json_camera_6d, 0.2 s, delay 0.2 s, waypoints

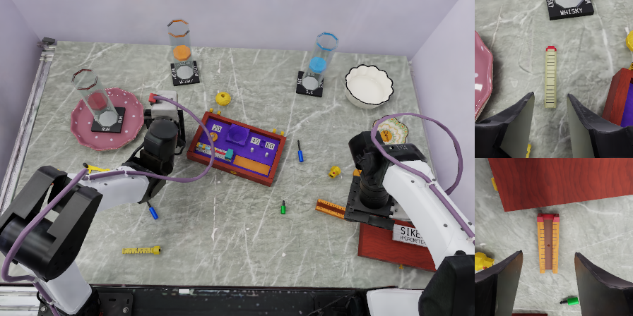R 280 119 812, 27 48 83, -33 86 -39, 54. L -176 -94 888, -4 -72 69, 100 0 6, 36. Camera 851, 5 -40 -92
{"right": {"position": [0.280, 0.119, 0.812], "rotation": [0.905, 0.169, -0.391, -0.329, 0.860, -0.390], "gripper": 0.054}, "left": {"position": [-0.176, -0.094, 0.888], "rotation": [0.041, -0.693, -0.720, 0.998, -0.001, 0.058], "gripper": 0.036}}

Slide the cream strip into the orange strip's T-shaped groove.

{"right": {"position": [0.289, 0.125, 0.826], "rotation": [0.933, 0.248, -0.259, -0.334, 0.864, -0.377], "gripper": 0.048}, "left": {"position": [-0.176, -0.093, 0.888], "rotation": [0.045, -0.690, -0.723, 0.998, 0.000, 0.062], "gripper": 0.036}}
